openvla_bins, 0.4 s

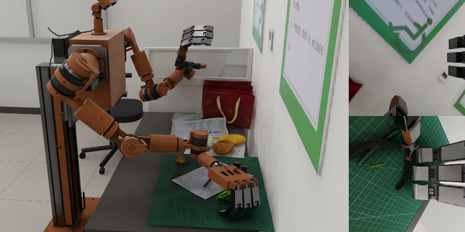R 253 356 1537, -1 91 42, 37 -39 84, 18, tips -136 -58 125, -124 -84 116, -95 -106 116, -72 -131 106. L 168 -316 2195, 92 38 6, 37 -85 -38, 121, tips -131 38 143, -217 178 107, -191 209 105, -162 233 93. Camera 866, 0 -94 -34

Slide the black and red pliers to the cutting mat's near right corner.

110 127 131 127 125 126 38 127 128 128 128 128 128 128 128 128 128 128 128 128 128 128 128 128 128 255 128 128 128 128 128 128 128 128 128 128 128 128
